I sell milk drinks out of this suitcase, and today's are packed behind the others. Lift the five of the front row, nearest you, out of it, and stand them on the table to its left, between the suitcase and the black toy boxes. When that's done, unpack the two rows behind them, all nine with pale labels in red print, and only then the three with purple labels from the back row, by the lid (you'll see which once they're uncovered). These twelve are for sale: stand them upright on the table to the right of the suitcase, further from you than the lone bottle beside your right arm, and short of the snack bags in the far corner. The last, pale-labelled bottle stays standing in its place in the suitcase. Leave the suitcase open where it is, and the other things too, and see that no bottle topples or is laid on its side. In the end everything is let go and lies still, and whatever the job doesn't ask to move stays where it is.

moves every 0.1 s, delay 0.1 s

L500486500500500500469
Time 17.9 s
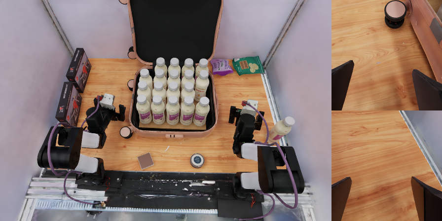C559 R593719378540525588591480464087 L434721393525521595596508473087

L500472500500500500469
L501446500499500500479
L502425503499499500500
L507421499492499500500
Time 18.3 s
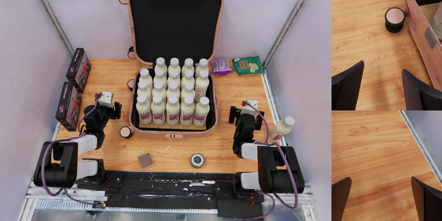C559 R593719378540525588591480464087 L434710393524518595596509474057

L510433490484500500500
L520451479476502500500
L524460471472503501500
L534465462472507501500
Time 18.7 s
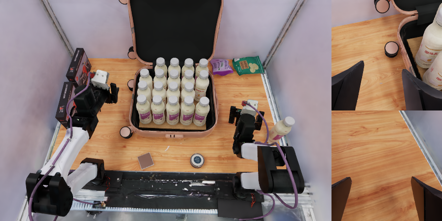C559 R593719378540525588591480464087 L438681393526520594595509471057

L539466455474509502500
L545477451477513503500
L549486448479516504500
L544498452484517504500
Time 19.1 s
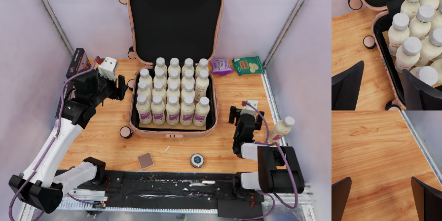C559 R593719378540525588591480464087 L454666381539537584590504456057

L539502458488516503500
L527507472493511502500
L520506483496507500500
L511500494499503499500
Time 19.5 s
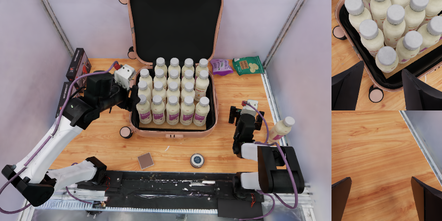C559 R593719378540525588591480464087 L467668369552549570580502439057

L506498499
L503497501
L503497501
L503497500
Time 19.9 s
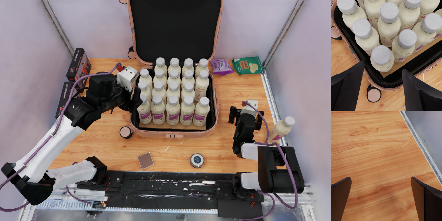C559 R593719378540525588591480464087 L468668368553549569578502438057

L502496500
L502496500
L501496501
L501496501
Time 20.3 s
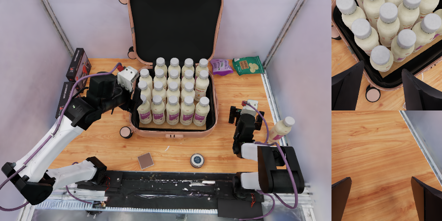C559 R593719378540525588591480464087 L468668368553549569579502438057

L501496501
L501496501
L501496501
L501496501
L501496501
L501496501
L501496501
L501496501
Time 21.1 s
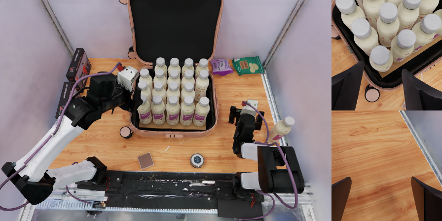C559 R593719378540525588591480464087 L468668368553549569579501438057

L500497500
hold
hold
hold
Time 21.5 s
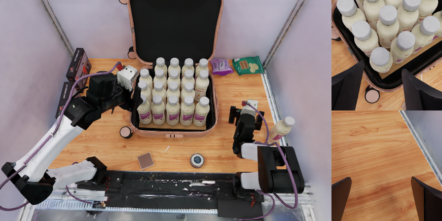C559 R593719378540525588591480464087 L469667368554548569579501438057

L502514506
L504528513500499500500
L509546520
L512561524498498501500
L512553523
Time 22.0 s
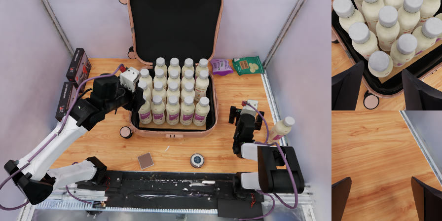C559 R593719378540525588591480464087 L471674371554548569579501438057

L510539521
L505519514
L502511508
L499509504
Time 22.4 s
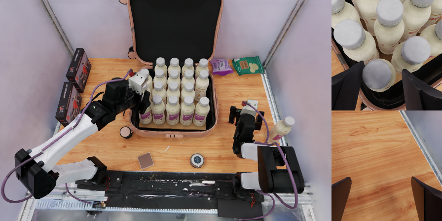C559 R593719378540525588591480464087 L474684376553548570579501439057

L497511502
L497513501
L496514500
L496514499497500502500
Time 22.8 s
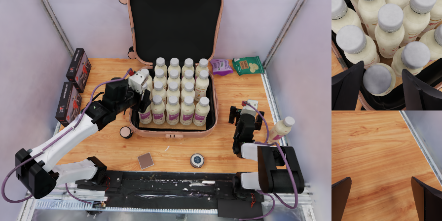C559 R593719378540525588591480464087 L475684377553546571580501440057

L498509498
L500505499
L500503499
L500503499
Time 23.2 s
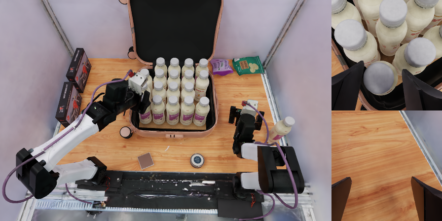C559 R593719378540525588591480464087 L474686377553547571580501440057

L499502499
L499502499
L499502499
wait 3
L499501499500500500467
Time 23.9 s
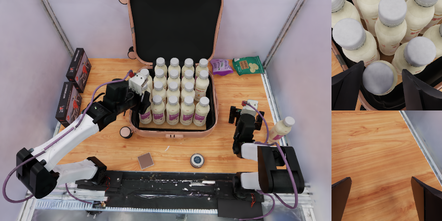C559 R593719378540525588591480464087 L474686377553548570580501440057

L499500499500500500467
L499500499500500500476
L500501499500500500485
L500501499499500500485
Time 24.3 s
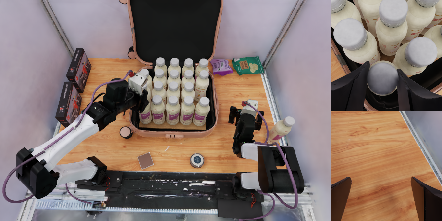C559 R593719378540525588591480464087 L474686377553548570580501440039

L500501499500500500485
L499489498
L499478498
L498467497
L498456498
L501456501502500498490
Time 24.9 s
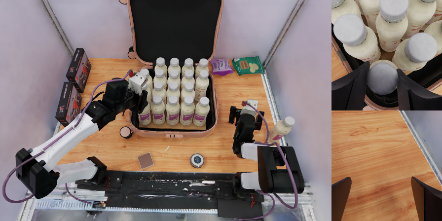C559 R593719378540525588591480464087 L473686376551553568580501440039

L504456505506500496490
L507456510510500493490
L509455512512500491490
L509455513512500491490
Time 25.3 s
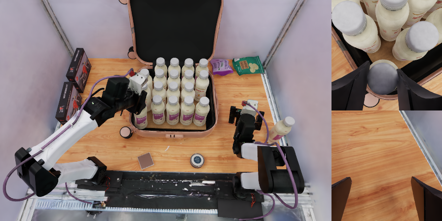C559 R593719378540525588591480464087 L471686373548560564580501440039

L509455513512500491490
L510455513512500491490
L510457514513500491490
L510461513512500491490
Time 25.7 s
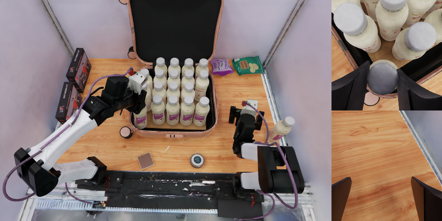C559 R593719378540525588591480464087 L471684373548559565580501439039

L508471511510500493490
L506481509508500494490
L505487506506500496490
L503490505505500497490
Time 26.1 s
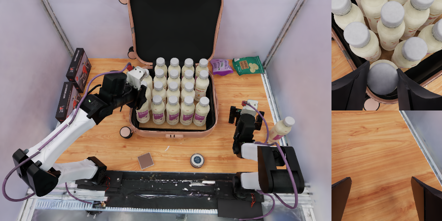C559 R593719378540525588591480464087 L473678375551553568580501440039

L502492503503500498490
L501495501
L500497500
L500497500
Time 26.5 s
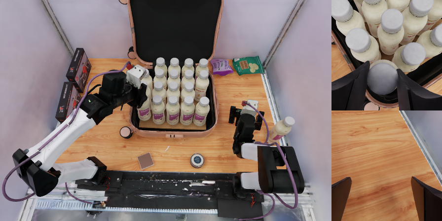C559 R593719378540525588591480464087 L473676376552550569580501440039

L500497500
L499488500
L498480499
L494462499501498499490
L489452499
L478456499498494501490
L469467502495491503490
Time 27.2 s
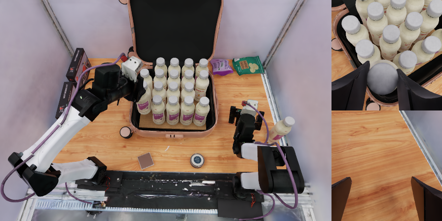C559 R593719378540525588591480464087 L472661376554543572580501440039

L456489508492485505490
L447505513490482506490
L438520526489477506490
L433526536489474505490
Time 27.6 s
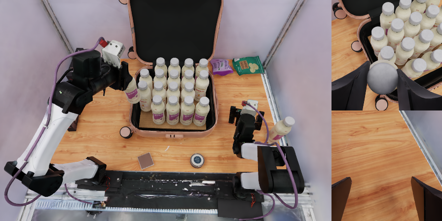C559 R593719378540525588591480464087 L459648379543541581588501453039

L435533547490474503490
L440536553492476502490
L446541558495479501490
L450545561497482500490
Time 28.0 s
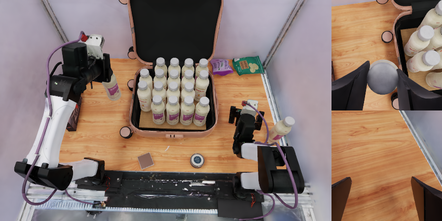C559 R593719378540525588591480464087 L437654392517548586598501480039

L452554563498484500490
L453561563497485500490
L456566560497488500490
L458567557498489500490
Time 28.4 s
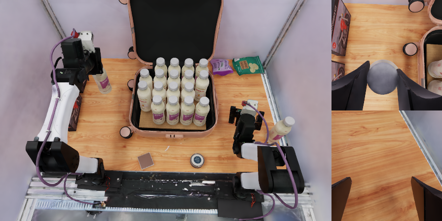C559 R593719378540525588591480464087 L422667410501549587600501498039

L464565548499491500490
L470563540500493500490
L480557527501495500490
L486553517501497500490
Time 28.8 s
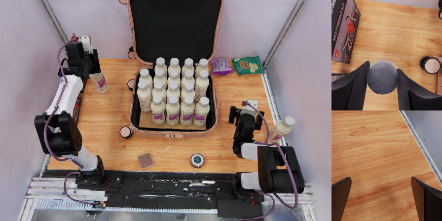C559 R593719378540525588591480464087 L411684424493551586600501508039

L492543509
L494535504
L495525502
L496519500
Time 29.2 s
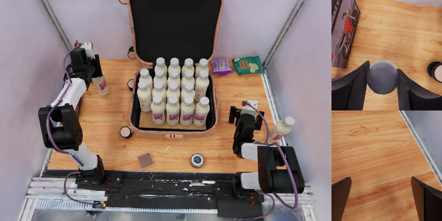C559 R593719378540525588591480464087 L410694428492550586600501509039

L496517498
L497519497497499499490
L497521495496499499490
L497520495495499499490
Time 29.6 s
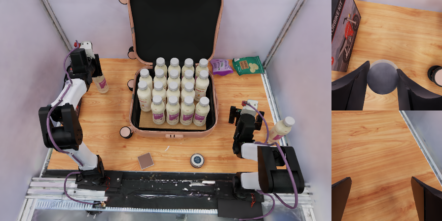C559 R593719378540525588591480464087 L409694429491547588600501509039

L498516496496499499490
L500508498
L501500499
hold
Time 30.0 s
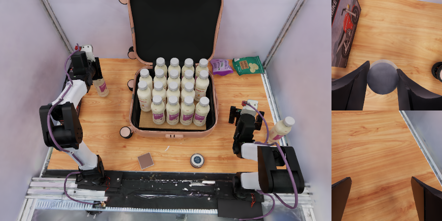C559 R593719378540525588591480464087 L408698428491550586599501510039

hold
L502516493494500499490
L502532487488500499490
L502531487488500499518
L502530487488500499518
L502530487488500499516
L503536483485500498500
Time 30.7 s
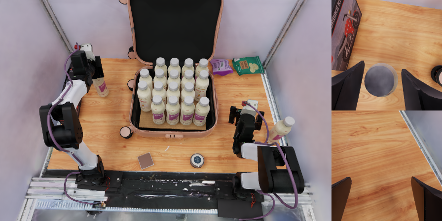C559 R593719378540525588591480464087 L408696430491547588599501510056

L503540480483500498500
L503542479482500498500
L503542479482500498500
L503514476488500499500
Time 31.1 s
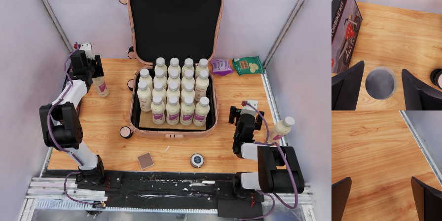C559 R593719378540525588591480464087 L408695430491545589599501510056

L504484474495500499500
L506464466497501500500
L508449460
L524451454497505500500
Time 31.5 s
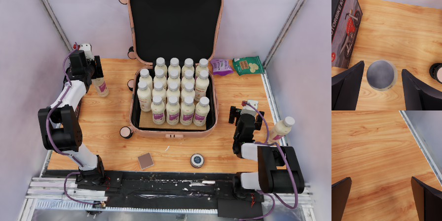C559 R593719378540525588591480464087 L408692426491547588599501510056

L539460452495509500500
L557475448492515500500
L569486444491518500500
L572492441491521500500
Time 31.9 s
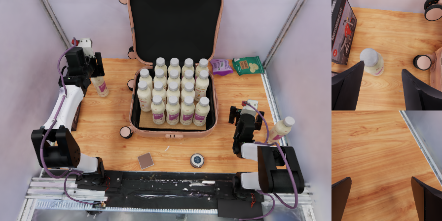C559 R593719378540525588591480464087 L420676415499542591600501501056

L571497439491522501500
L569506438491523502500
L568515437489524503500
L568521438489525504500
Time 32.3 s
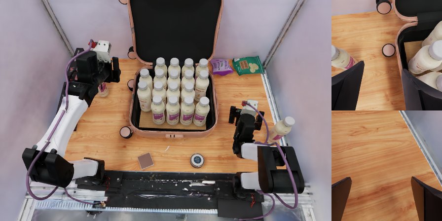C559 R593719378540525588591480464087 L444668401522539589597501476056

L566521439489526505500
L564521441490526505500
L561521443491526506500
L552523449492522506500
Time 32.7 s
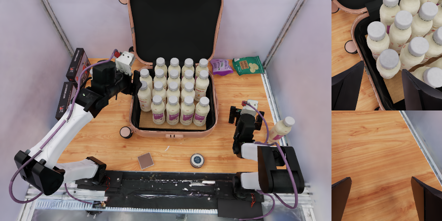C559 R593719378540525588591480464087 L468668386547541578585501448056

L545525455493520506500
L530528468493514506500
L521528478494509506500
L510524488495505506500
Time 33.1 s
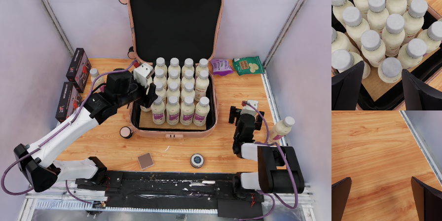C559 R593719378540525588591480464087 L484670374562543566573500432056

L503520491495503505500
L499516493496501505500
L497515493496501505500
L497516493496501505500
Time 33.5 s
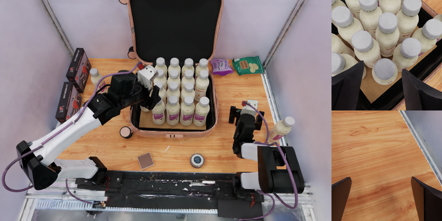C559 R593719378540525588591480464087 L486672374563543564571500430056

L496516492495501505500
L496515493496501505500
L496512494496500505500
L497509495497500504500
